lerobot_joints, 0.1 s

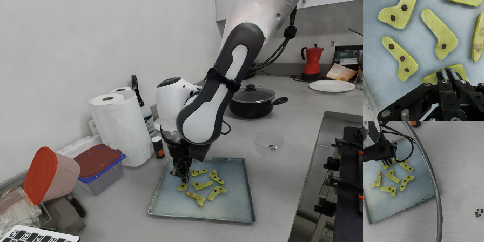R joints 24 45 -1 -104 -1 149 12, 582 257 27, -1 -1 -100, -22 97 0, 6. Camera 251 594 488, 60 -66 -45, -77 -62 -13
{"j1.pos": 24.1, "j2.pos": 45.2, "j3.pos": -0.7, "j4.pos": -103.9, "j5.pos": -1.0, "j6.pos": 149.0, "j7.pos": 12.2, "grip.pos": 7}

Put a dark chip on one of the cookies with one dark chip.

{"j1.pos": 23.5, "j2.pos": 46.3, "j3.pos": -0.4, "j4.pos": -102.5, "j5.pos": -0.7, "j6.pos": 149.4, "j7.pos": 11.8, "grip.pos": 0}
